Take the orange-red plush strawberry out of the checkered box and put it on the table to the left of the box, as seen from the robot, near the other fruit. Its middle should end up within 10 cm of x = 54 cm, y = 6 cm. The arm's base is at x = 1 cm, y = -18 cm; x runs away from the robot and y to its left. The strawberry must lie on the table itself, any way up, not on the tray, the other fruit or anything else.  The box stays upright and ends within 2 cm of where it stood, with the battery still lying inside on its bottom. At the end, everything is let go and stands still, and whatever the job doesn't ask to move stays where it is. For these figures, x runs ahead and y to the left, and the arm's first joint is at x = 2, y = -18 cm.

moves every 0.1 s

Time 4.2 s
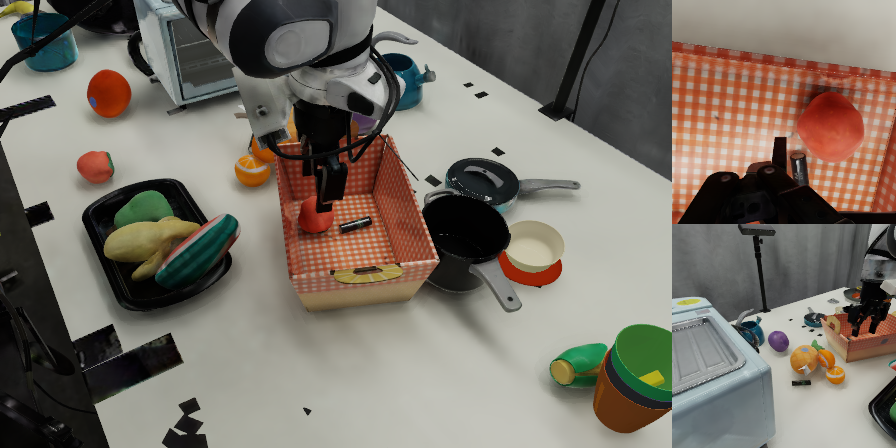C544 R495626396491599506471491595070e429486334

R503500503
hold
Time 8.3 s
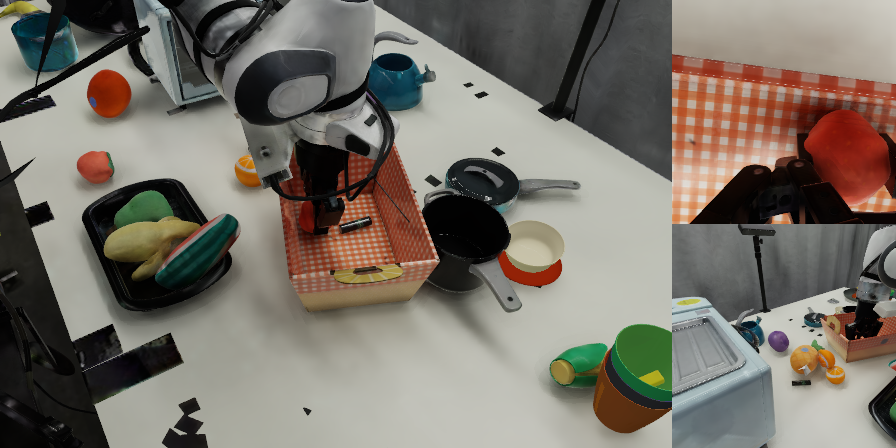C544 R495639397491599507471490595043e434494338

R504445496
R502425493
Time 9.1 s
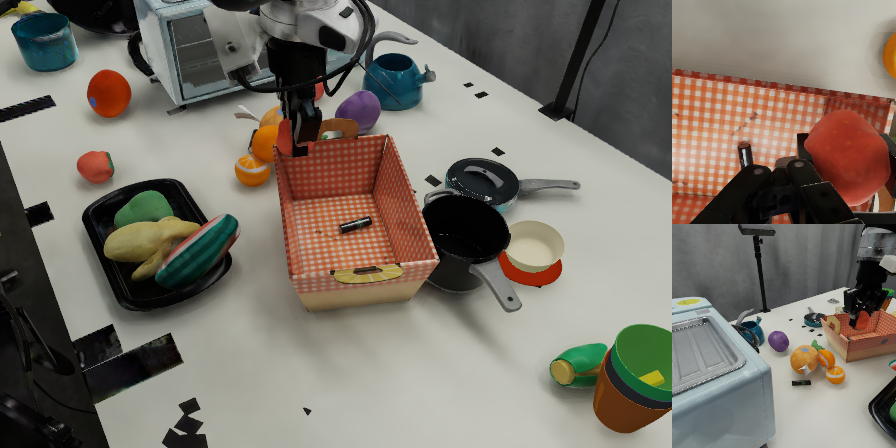C544 R486612407492599508470490595043e421479334

R456497510498502501490
R458495511
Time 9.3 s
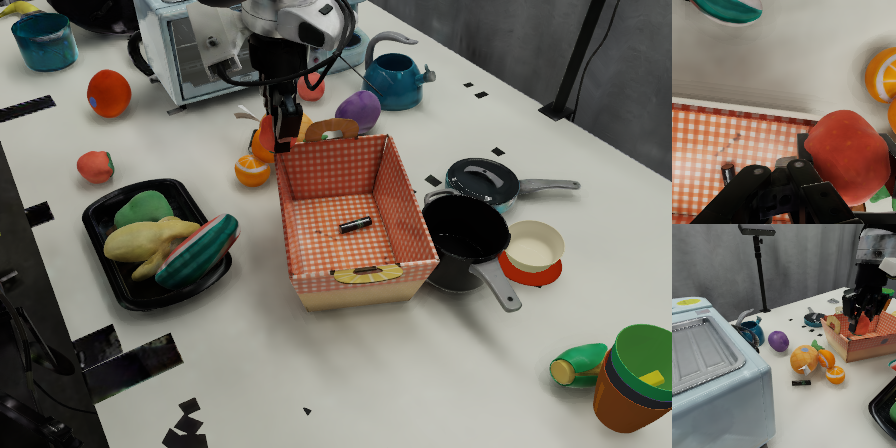C544 R480612410491599507470490595043e419479335

R456494515
R462493511
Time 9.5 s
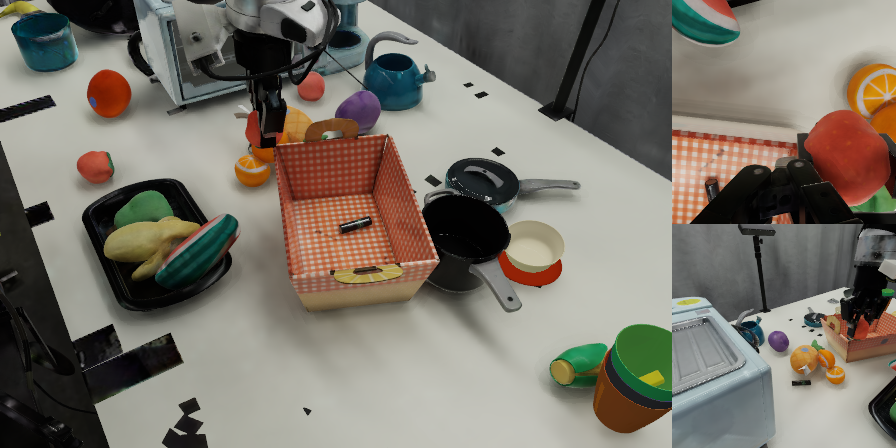C544 R475612413490599507470490595043e418478336

R461494512
R460496513
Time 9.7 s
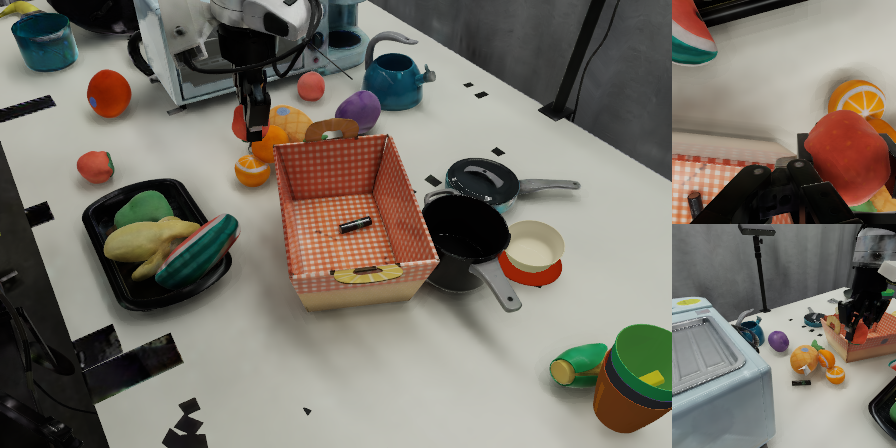C544 R470612416490599507470490595043e416478337

R457497516
R464497511
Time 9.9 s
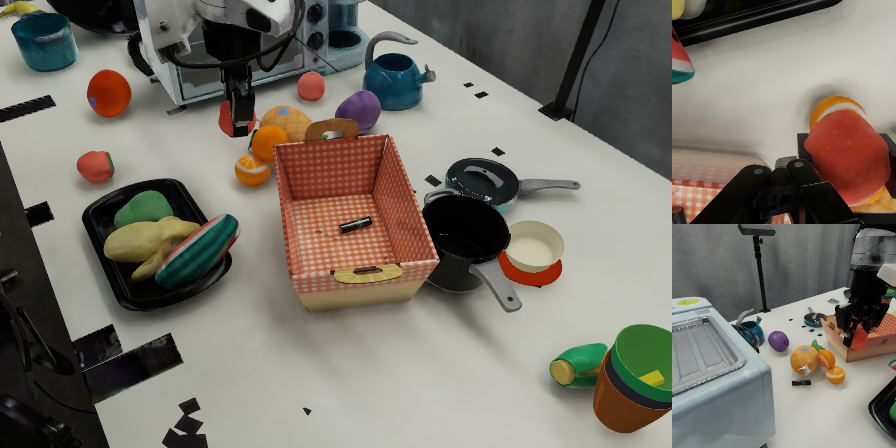C544 R465613420490599507470490595043e415478338

R464504511
R466511510
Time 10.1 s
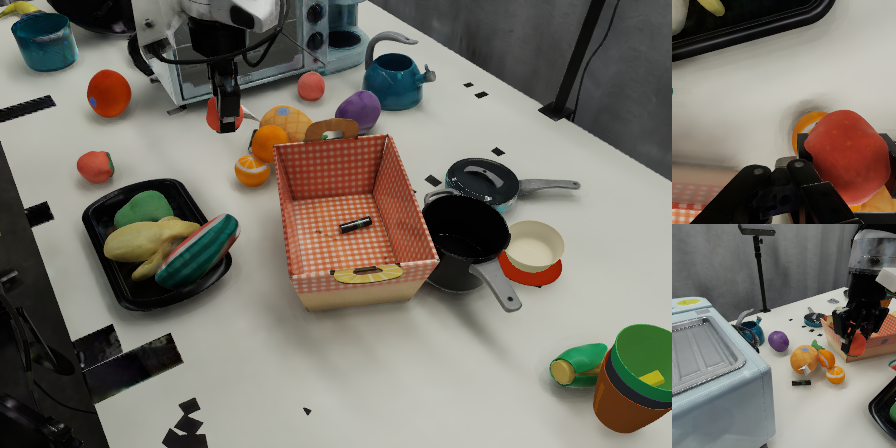C544 R460613423490599507470490595043e414478340

R464518512
R470516509
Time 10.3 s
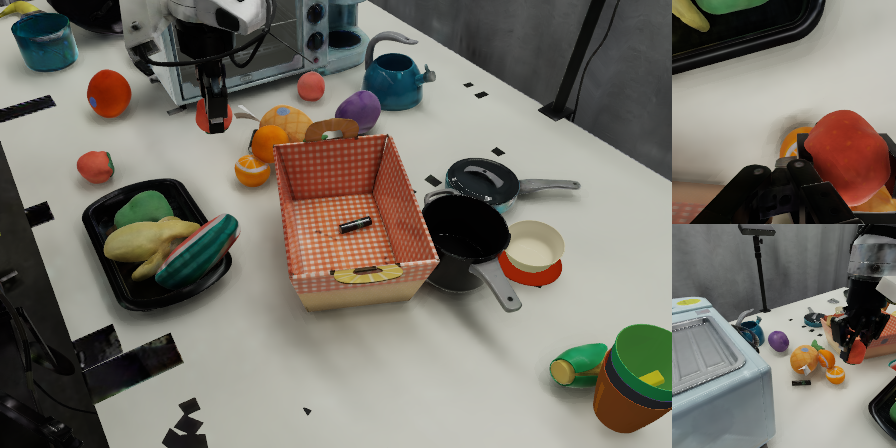C544 R455616425491599507470491595043e413478341

R476526507
R483534504
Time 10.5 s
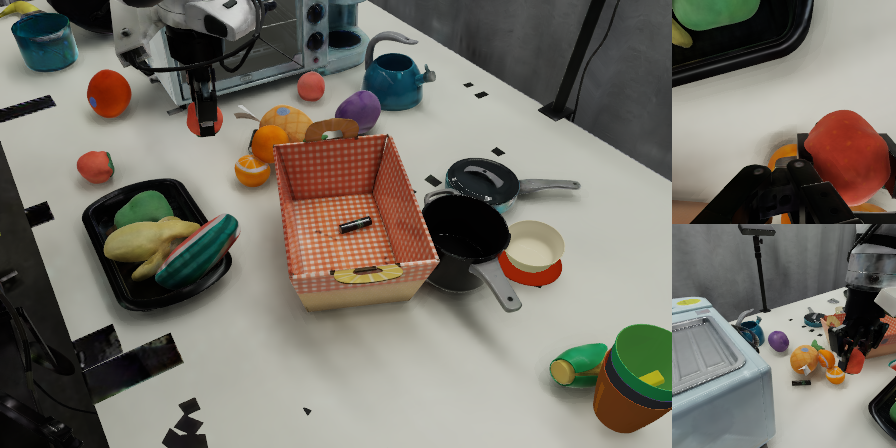C544 R452619427491599507470490595043e413480344

R486541503498501499490
R489537501
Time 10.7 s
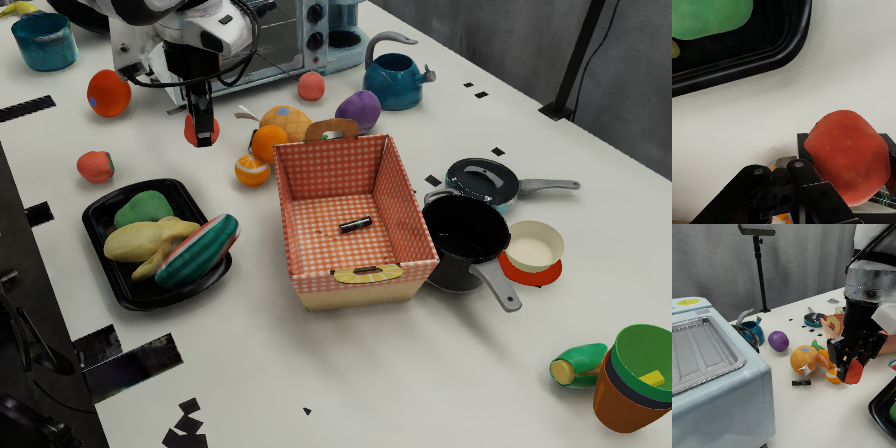C544 R449625428490599507470491595043e415482346

R493534500
R498528501
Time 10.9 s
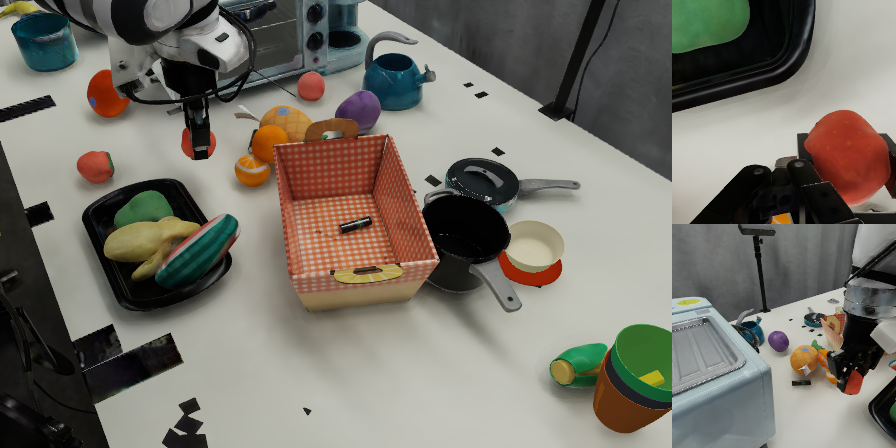C544 R448630427490599506470491595043e416485348

R502524501
R503521501
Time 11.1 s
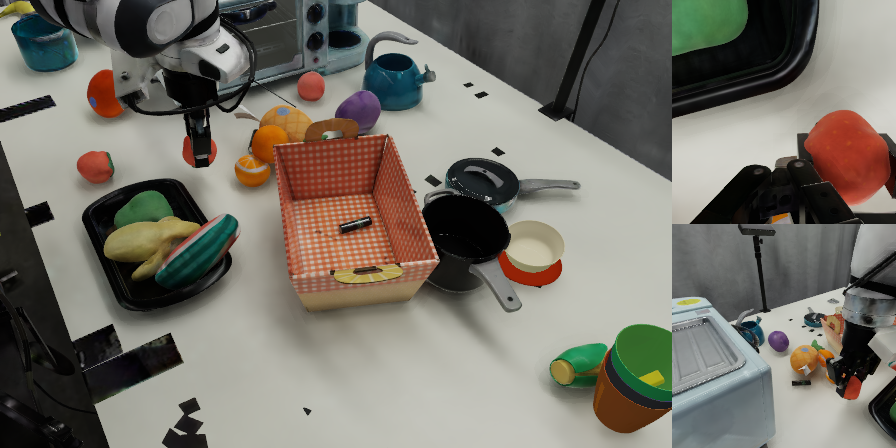C544 R448634428490599506470491595043e417487350

R503518501
R503515501
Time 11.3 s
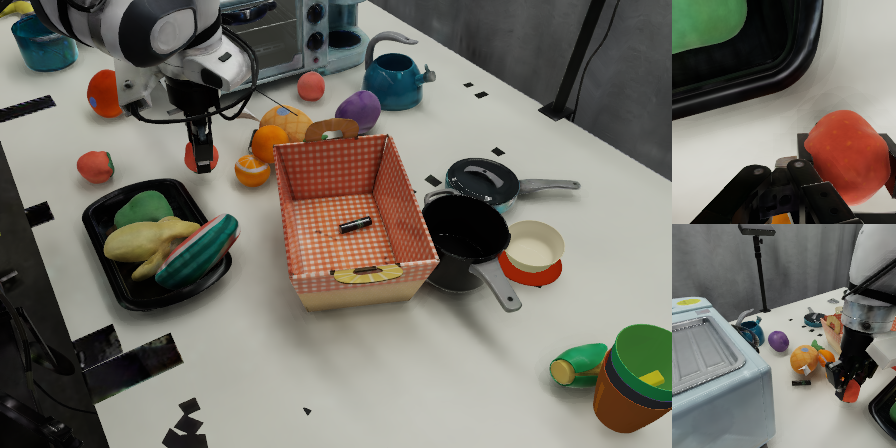C544 R448636428490599506470491595043e418489351

R502512501
R502511500
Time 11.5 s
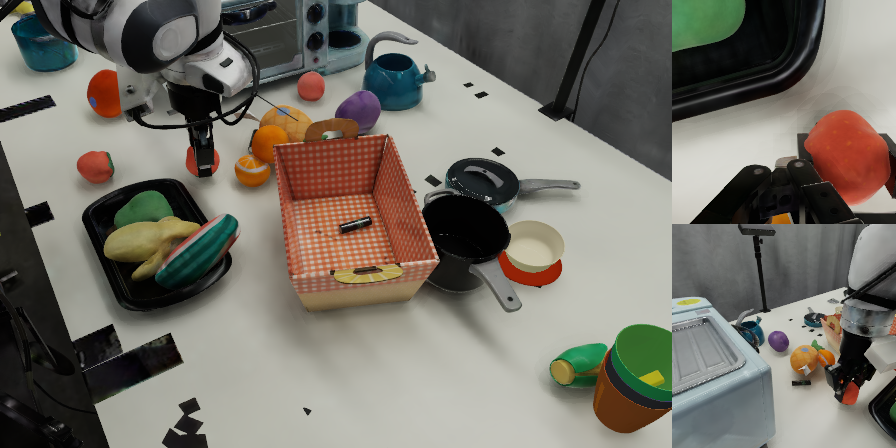C544 R448638428490599506470491595043e419490351

R502510500
R502510500
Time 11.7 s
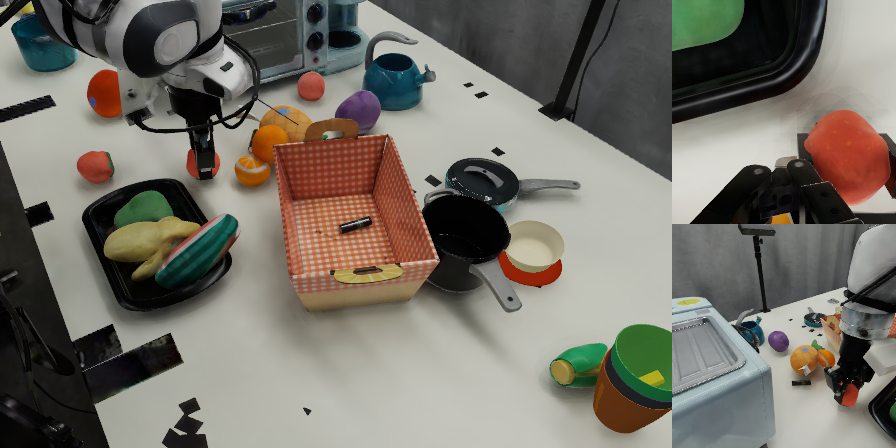C544 R448640428490599506470491595043e419491352

R502508500
R502505500
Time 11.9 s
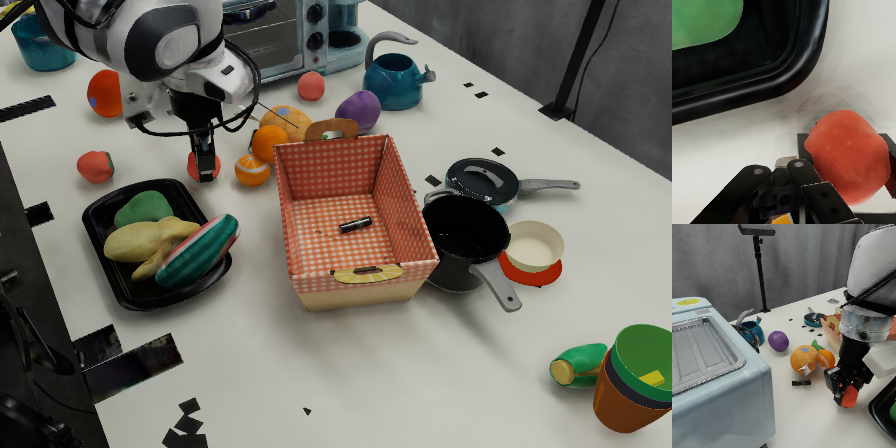C544 R448641428490599506470491595043e419492352

R502503500
R502501500
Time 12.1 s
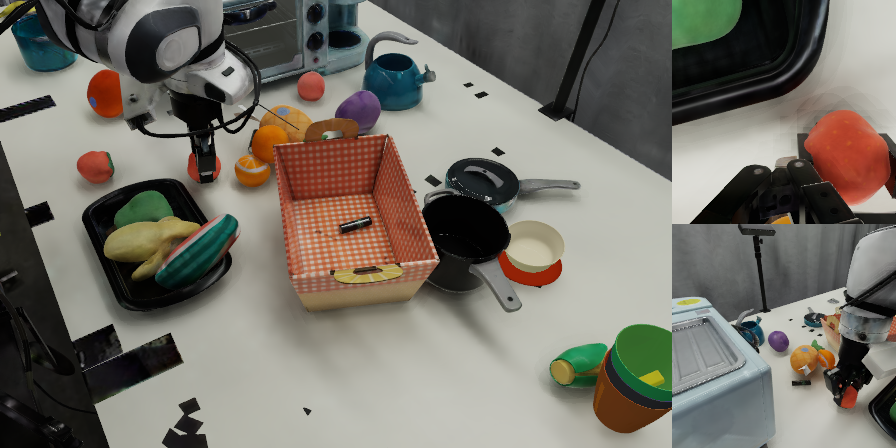C544 R448641428490599506470491595043e420492353

hold
hold
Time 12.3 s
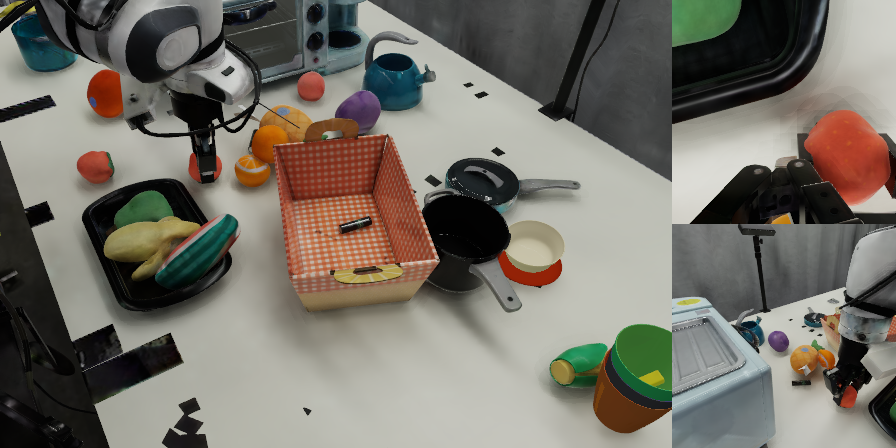C544 R448641428491599506471492595043e419492353

hold
hold
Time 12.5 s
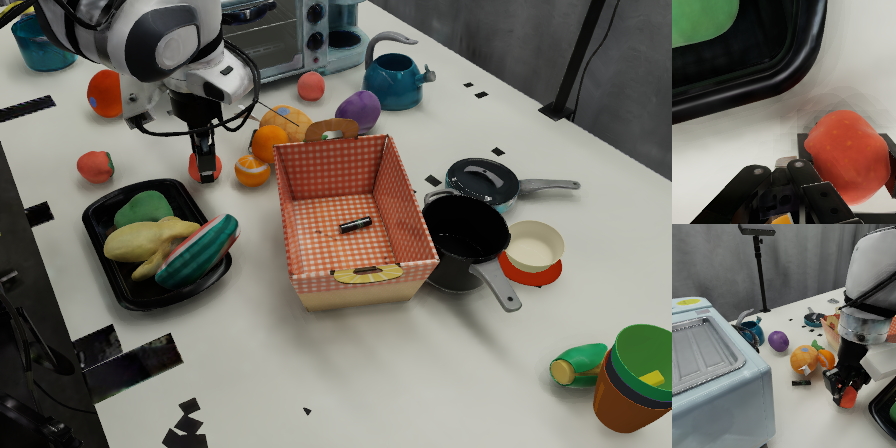C544 R448641428491599505471492595043e419492354

hold
hold
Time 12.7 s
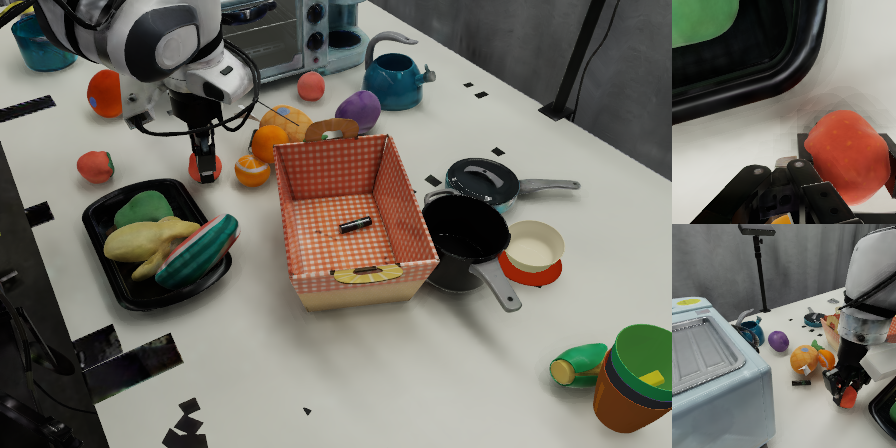C544 R448641428492600505471493595043e418492354

hold
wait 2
R499499499501500500527
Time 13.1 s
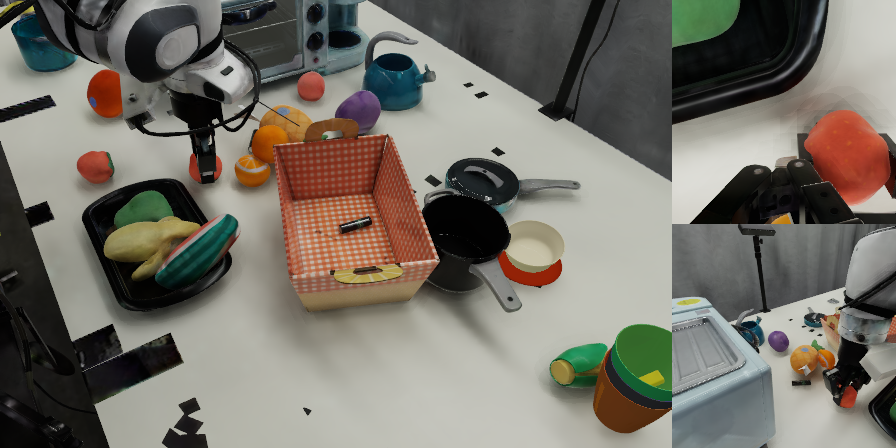C544 R449641428492600505471493595043e418492354

R499499499501500500527
R499498499500500500527
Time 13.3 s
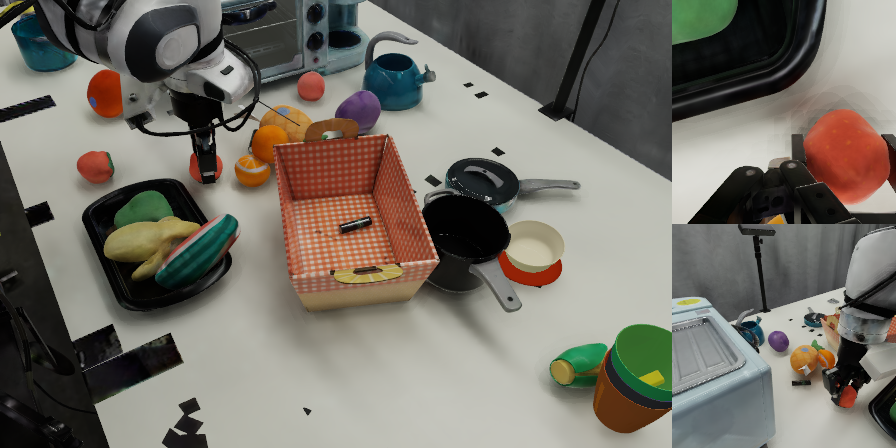C544 R449641428492600506471492595054e418492354

R499498498500500500520
R499491497500500500511
